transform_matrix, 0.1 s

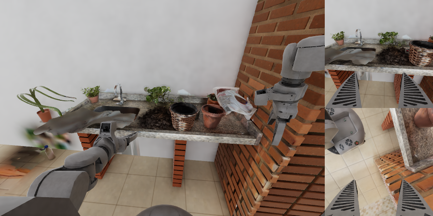R 230 -470 243, 9 -19 -98, 89 -43 17, 119. L 288 214 185, 92 -3 -40, -2 -100 1, 119. Base. Camera -237 23 608, 89 0 -46, 0 -100 1
right matrix: 0.448 0.889 0.094 0.230 0.885 -0.426 -0.189 -0.470 -0.128 0.168 -0.977 0.243; gripper: 0.119
left matrix: 0.397 -0.022 0.917 0.288 0.005 -1.000 -0.026 0.214 0.918 0.015 -0.397 0.185; gripper: 0.119
base: 0.000 0.000 0.000

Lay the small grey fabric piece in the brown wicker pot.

right matrix: 0.448 0.889 0.093 0.230 0.885 -0.426 -0.189 -0.470 -0.129 0.167 -0.977 0.243
left matrix: 0.398 -0.023 0.917 0.288 0.005 -1.000 -0.027 0.214 0.918 0.015 -0.397 0.185; gripper: 0.118
base: 0.010 0.003 0.003
